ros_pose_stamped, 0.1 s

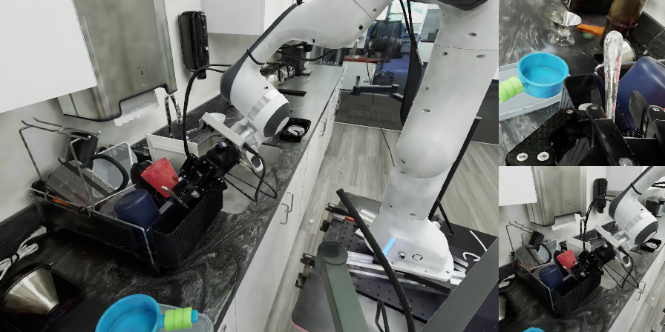R 481 308 352, 32 85 -41, 95 -26 19, 34. Camera 94 670 741, 42 -74 -53, -87 -49 0
pose: {position: {x: 0.4805, y: 0.3080, z: 0.3518}, orientation: {x: -0.636, y: -0.547, z: -0.477, w: 0.262}}
gripper: {position: 0.0340}

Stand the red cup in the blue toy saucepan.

pose: {position: {x: 0.4786, y: 0.3055, z: 0.3529}, orientation: {x: -0.636, y: -0.547, z: -0.477, w: 0.262}}
